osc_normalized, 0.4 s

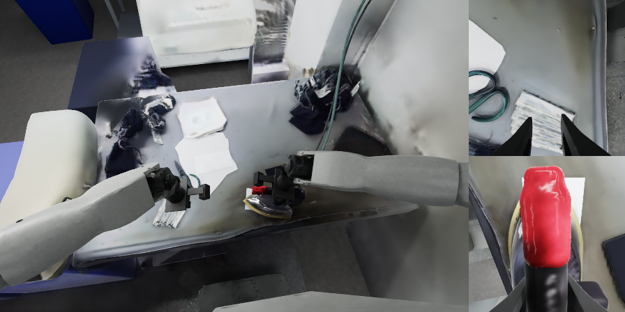R 430 -139 111, 2 19 -98, 97 -25 -3, 31. L 431 173 136, -2 -19 -98, -99 10 0, 25. Base. Head -8 61. Camera 170 50 903, 48 -7 -88, -14 -99 0

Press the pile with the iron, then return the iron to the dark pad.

[-0.120, -0.032, 0.081, -0.059, 0.091, 0.013, 1.00, 0.000, 0.000, 0.000, 0.000, 0.000, 0.000, 0.44, 0.000, 0.000, 0.000, 0.000, 0.000]
